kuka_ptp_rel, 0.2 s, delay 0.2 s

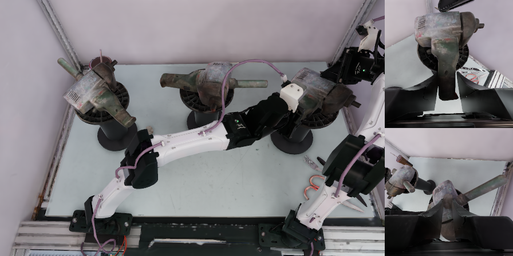R joints -29 102 109 -56 -51 -19, 422 -384 315, 72 51 -47, 38 -86 -35, 24. L joints -67 132 124 -11 -15 -13, 301 -281 247, 63 -71 -31, -71 -69 13, 47. Camera -192 -49 967, 52 8 -85, 8 -100 -4

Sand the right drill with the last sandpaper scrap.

R: PTP_REL {A1 0.95, A2 0.90, A3 0.63, A4 0.49, A5 -0.27, A6 0.39}
R: GRIP(0.0)
L: GRIP(0.8)
